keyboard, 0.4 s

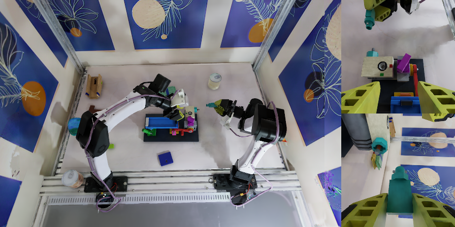R 220 822 532, -91 2 41, -3 -100 -1, 26. L 38 771 461, 72 69 -1, 0 -1 -100, 44. Camera 949, -2 86 51, 100 2 0

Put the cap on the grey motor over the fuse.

R> a4 f20 k1 j1 x26
